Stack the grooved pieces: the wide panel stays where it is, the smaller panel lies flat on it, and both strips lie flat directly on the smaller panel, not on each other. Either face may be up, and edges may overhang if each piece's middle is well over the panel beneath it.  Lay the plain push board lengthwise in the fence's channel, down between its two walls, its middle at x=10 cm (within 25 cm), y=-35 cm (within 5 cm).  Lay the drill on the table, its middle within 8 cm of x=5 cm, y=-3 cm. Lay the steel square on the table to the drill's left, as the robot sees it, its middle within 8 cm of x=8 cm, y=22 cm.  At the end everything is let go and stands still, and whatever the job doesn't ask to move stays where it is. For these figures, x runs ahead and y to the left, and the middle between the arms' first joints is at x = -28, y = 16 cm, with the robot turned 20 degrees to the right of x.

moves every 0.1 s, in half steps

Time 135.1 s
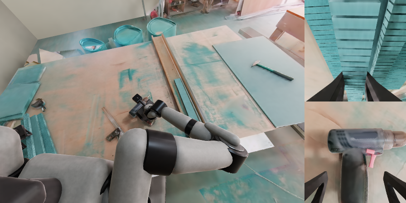C557 R469665338455580539565500576079e544594263 L284670304482596523421500438026e342564264

L502500504
hold
hold
hold
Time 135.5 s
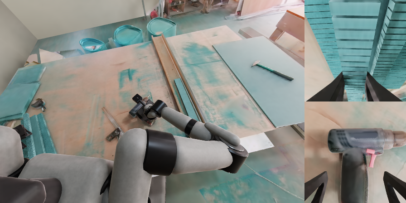C557 R469665338455580539565500576079e544594263 L284670304482596523421500438026e342564264

hold
L500516502
L500530502
L500534500
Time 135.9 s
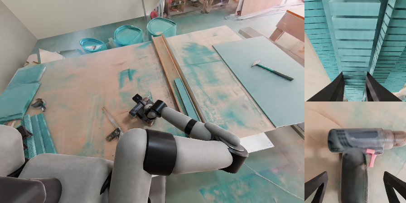C557 R469665338455580539565500576079e544594263 L283673303482596522421499438026e342566265

L503528508
L501520508
L501516506
L501510506
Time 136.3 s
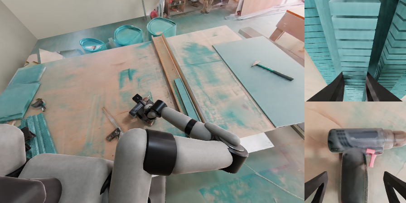C557 R469665338455580539565500576079e544594263 L284677303482596521421499438026e342569267

L501502508
L501500508502500500514
L501498506502500500511
L501498506502500500509
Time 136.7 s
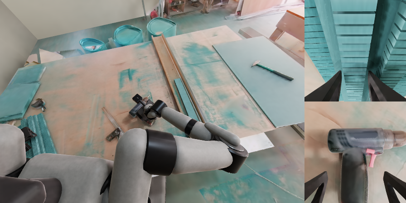C557 R469665338455580539565500576079e544594263 L284678303482596521421499438036e342570267

L501500506
L500500504
L500500504
L500496504
L500494502
L500484500
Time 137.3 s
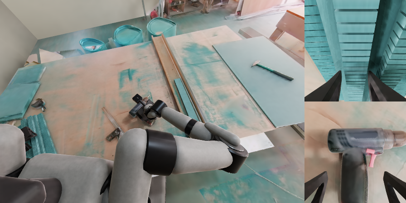C557 R469665338455580539565500576079e544594263 L284677304482596522421500438036e342569267

L500476502
L500464498
L499458494e495466472
L497454494
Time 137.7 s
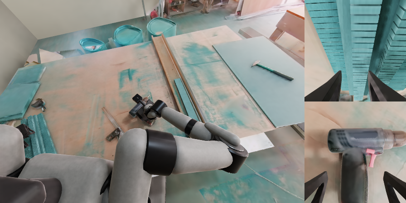C557 R469665338455580539565500576079e544594263 L285670307483595525421502438036e342564263

L493454487
L496452474492500501500
L497436494
L496454500
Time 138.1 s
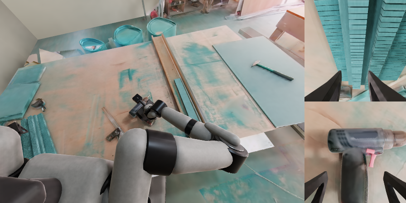C557 R469665338455580539565500576079e544594263 L284660305483596523421501438036e342558259

L496478498
L499496494
L503500494
L501500494
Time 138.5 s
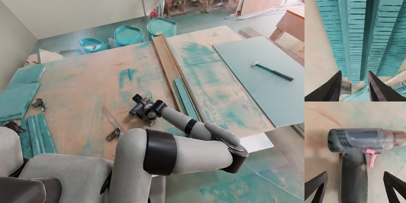C557 R469665338455580539565500576079e544594263 L284659305482596524422501438036e342557258

L502500496
L502502496
L502500496
hold
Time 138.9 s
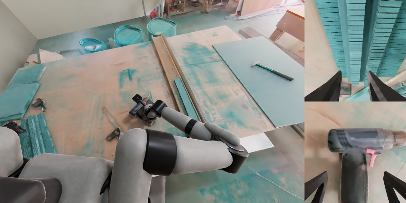C557 R469665338455580539565500576079e544594263 L284659305482596523421500438036e342557258

hold
hold
hold
hold
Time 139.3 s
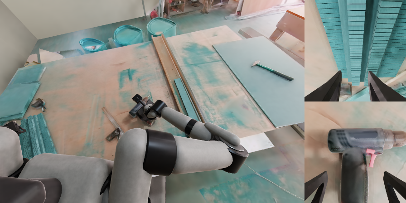C557 R469665338455580539565500576079e544594263 L284659305482596522421500438036e342557258

hold
hold
hold
hold
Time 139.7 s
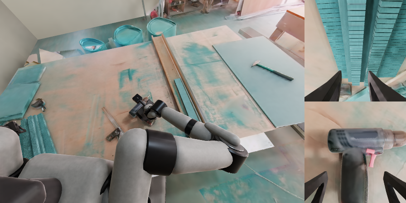C557 R469665338455580539565500576079e544594263 L284659305482596522421500438036e342557258

hold
hold
hold
hold
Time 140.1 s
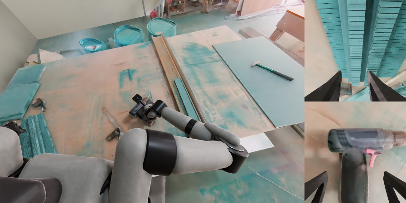C557 R469665338455580539565500576079e544594263 L284659304482596522421500438036e342557258

done
